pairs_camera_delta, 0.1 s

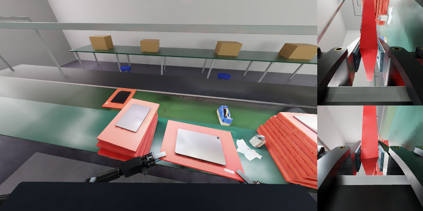R 379 330 483, -50 -56 66, 0 76 65, 21. L 22 271 550, 94 -22 27, -1 76 65, 21. Base. Camera 771, 0 -76 -65

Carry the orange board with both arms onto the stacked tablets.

R: position x=-1 y=-9 z=-8 grip=-21 | L: position x=-1 y=-9 z=-7 rotation rx=-0.1 ry=+0.0 rz=+0.0 grip=-21 | base forward=+0 left=+0 turn_left=+0.0
